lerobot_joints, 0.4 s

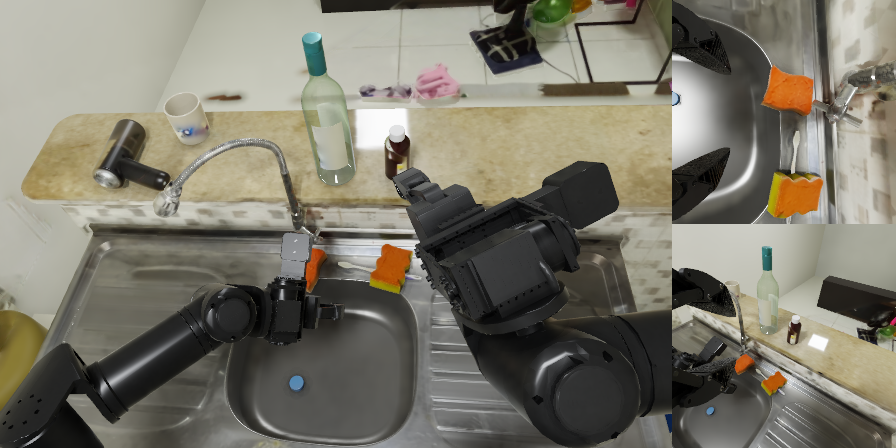R joints -112 -31 80 -131 -164 -70 -78, 489 10 566, 71 26 -65, -53 -40 -74, 55. L joints -68 49 -76 -94 117 37 57, 564 211 160, 51 2 -86, -5 -100 -5, 92. Camera 97 10 1067, 59 15 -80, 10 -99 -11
{"right_j1.pos": -112.4, "right_j2.pos": -31.2, "right_j3.pos": 80.3, "right_j4.pos": -130.8, "right_j5.pos": -164.4, "right_j6.pos": -70.1, "right_j7.pos": -78.2, "right_grip.pos": 59, "left_j1.pos": -67.7, "left_j2.pos": 49.1, "left_j3.pos": -76.0, "left_j4.pos": -93.9, "left_j5.pos": 116.8, "left_j6.pos": 37.2, "left_j7.pos": 57.4, "left_grip.pos": 100}

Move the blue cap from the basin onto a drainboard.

{"right_j1.pos": -112.4, "right_j2.pos": -31.2, "right_j3.pos": 80.3, "right_j4.pos": -130.8, "right_j5.pos": -164.4, "right_j6.pos": -70.1, "right_j7.pos": -78.2, "right_grip.pos": 60, "left_j1.pos": -55.8, "left_j2.pos": 58.8, "left_j3.pos": -80.6, "left_j4.pos": -101.9, "left_j5.pos": 117.6, "left_j6.pos": 29.6, "left_j7.pos": 53.1, "left_grip.pos": 100}
